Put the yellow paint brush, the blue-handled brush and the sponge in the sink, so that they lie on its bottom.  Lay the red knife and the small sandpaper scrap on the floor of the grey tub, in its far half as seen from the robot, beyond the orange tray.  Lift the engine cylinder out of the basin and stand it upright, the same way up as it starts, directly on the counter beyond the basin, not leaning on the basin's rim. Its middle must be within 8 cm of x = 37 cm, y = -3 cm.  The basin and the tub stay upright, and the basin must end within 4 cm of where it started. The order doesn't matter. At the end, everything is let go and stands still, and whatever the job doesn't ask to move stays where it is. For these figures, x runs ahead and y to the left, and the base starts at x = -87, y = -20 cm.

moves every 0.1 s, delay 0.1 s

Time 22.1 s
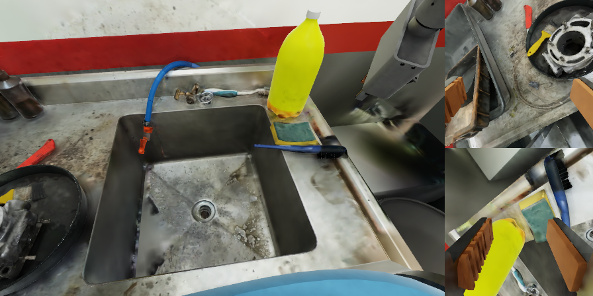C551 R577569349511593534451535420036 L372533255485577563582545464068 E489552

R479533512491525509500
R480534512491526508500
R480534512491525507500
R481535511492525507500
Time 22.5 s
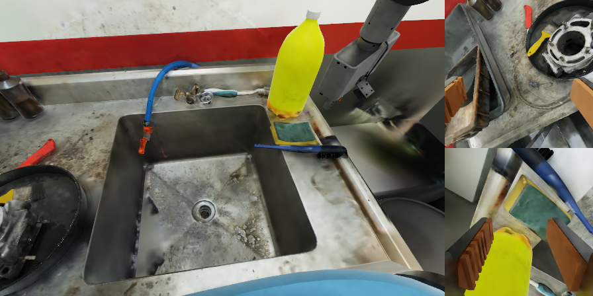C551 R568583355508598518419517444036 L372533255485577563582545464068 E489552

R481535511492526507500
R482536510492526506500
R483537510492525505500
R489535506495516503500
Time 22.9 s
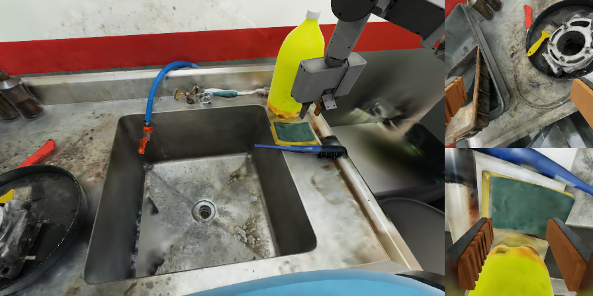C551 R561598360502600504402503481036 L372533255485577563582545464068 E489552

R494533502497508501500
R498528501499503500500
R500523500
R500518499
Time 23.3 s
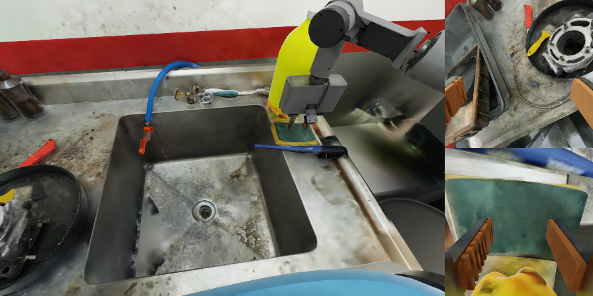C551 R558611361500600500400500491036 L372533255485577563582545464068 E489552

R500514500
R500507500
hold
hold
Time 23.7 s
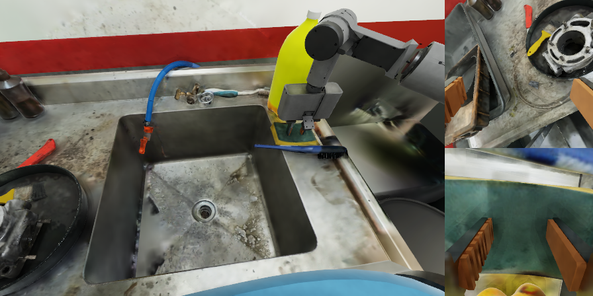C551 R558616361500600500400500491036 L372533255485577563582545464068 E489552

hold
R496501504
R492501507
R491501507
R491500507
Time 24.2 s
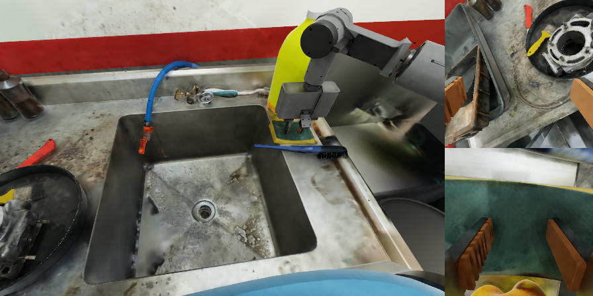C551 R556616363500600500400500492036 L372534255485577563582545464068 E489552

R491500506499500500500
R492501505
R496501502
hold
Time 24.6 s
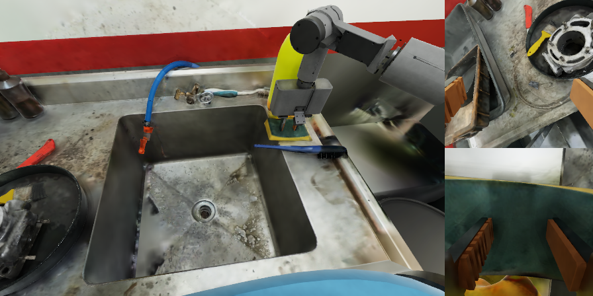C551 R553616366500600500400500492036 L372534255485577562582545464068 E489552

hold
hold
R500488500
R499476500
R499470497501493501500
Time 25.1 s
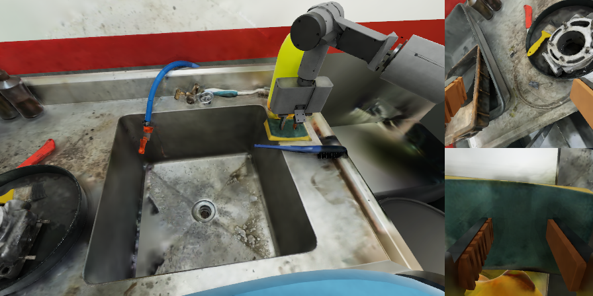C551 R553613365500600499400500492036 L372534255485577562582545464068 E489552

R500469493501486501500
R502479490501480500500
R502489487501475500500
R502493487500473500500
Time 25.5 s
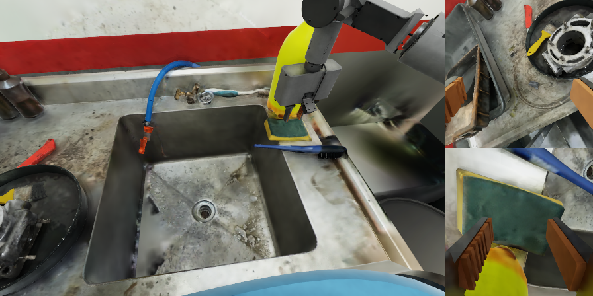C551 R553603362500600501406500466036 L372534255485577562582545464068 E489552

R502493487500473500500
R502494487500473500495
R501494487500473500495
R501494488500474500500
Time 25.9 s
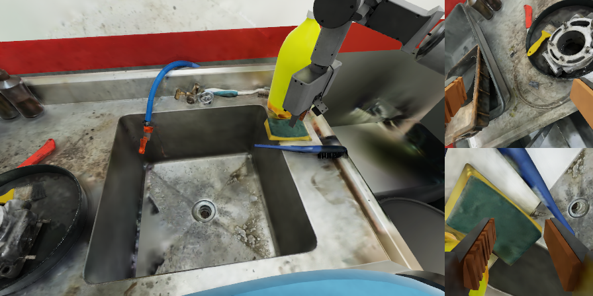C551 R553600356499600500429500430032 L372534255485577562582545464068 E489552

R502495488500474500500
R501495488500473500500
R501494489500473500500
R501495490500477500500
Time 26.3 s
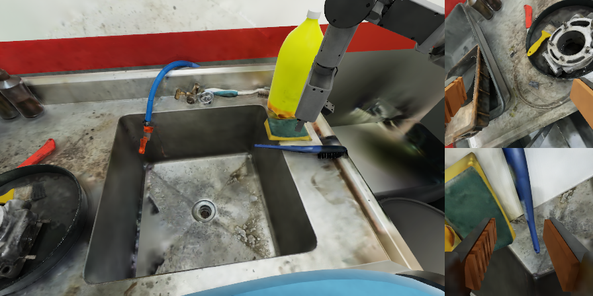C551 R553598350499600500465500406032 L372534255485577562582545464068 E489552

R501496491501479500500
R500497494501486500500
R501498497500493500500
R501499499500496500500
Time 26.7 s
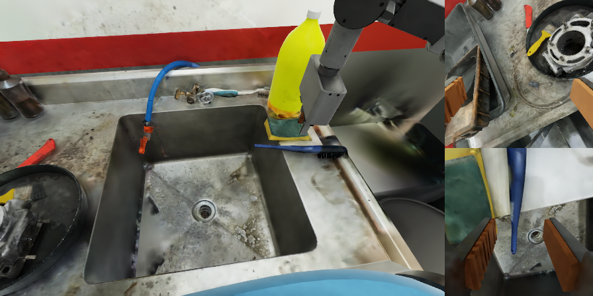C551 R554596347500600501491501400032 L372534255485577562582545464068 E489552

R500500500
hold
hold
R504512500499502500504
R507524501499503499500
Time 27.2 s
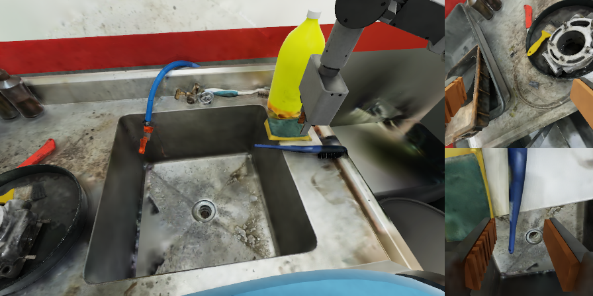C551 R554597347500600500493500400033 L372534255485577562582545464068 E489552

R508531501500503499505
R507535500500503500505
R504528500
R502520500
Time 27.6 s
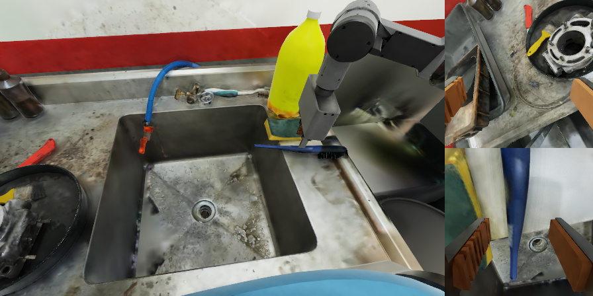C551 R557610347500600500489500401040 L372534255485577562582545464068 E489552

R501517500
R500517500
R500515500
R500512499
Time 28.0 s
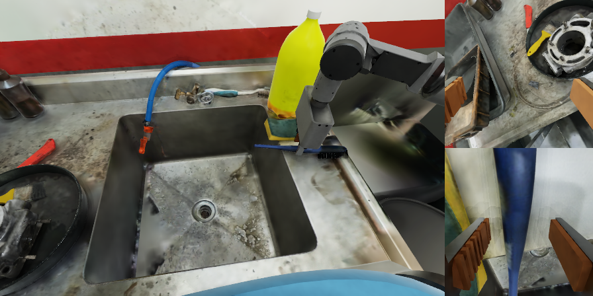C551 R557617347500600500488500401040 L372534255485577562582545464068 E489552

R500506499
hold
hold
hold
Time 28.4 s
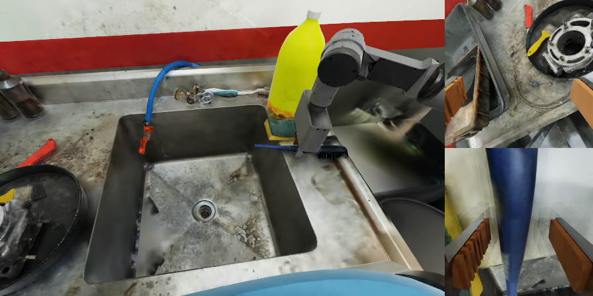C551 R557619347500600500488500401040 L372534255485577562582545464068 E489552

R500501500
R500502500
R500502500
R500502500
R500503500
R500502500
